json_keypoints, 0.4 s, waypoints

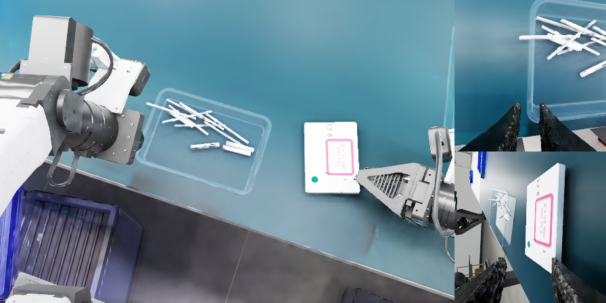R 307 -125 47, 14 89 -44, 16 -46 -87, 41. L 255 202 49, 26 -21 -94, 2 -97 22, 20. Camera 97 7 699, 27 10 -96, 33 -94 0
{"right": {"points": [290.3, -231.3, 99.7, 301.9, -110.9, 73.4, 311.8, -139.1, 20.0]}, "left": {"points": [224.2, 226.9, 161.9, 255.3, 182.4, 53.1, 254.4, 221.0, 44.3]}}

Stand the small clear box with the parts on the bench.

{"right": {"points": [282.3, -248.8, 127.4, 291.3, -128.0, 100.9, 297.8, -156.5, 46.1]}, "left": {"points": [223.8, 234.2, 200.2, 264.3, 180.0, 96.7, 263.2, 238.4, 83.0]}}
